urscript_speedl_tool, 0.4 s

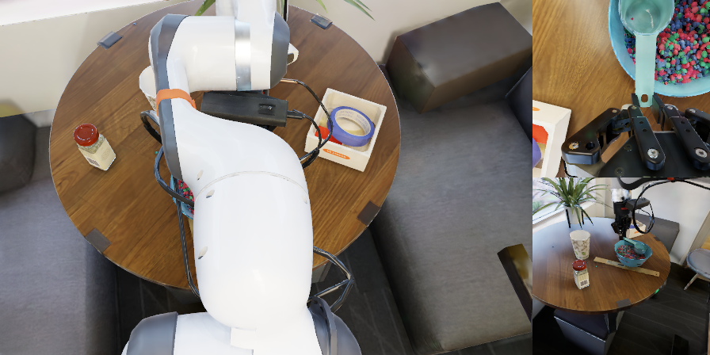R -35 720 455, -2 98 -18, -99 0 12, 21. Camera 791, 0 89 46, 100 0 0

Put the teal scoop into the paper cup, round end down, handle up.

speedl(in_tool([0.023, 0.010, -0.155, -0.01, -0.37, 0.01]), a=5)
rq_move(255)
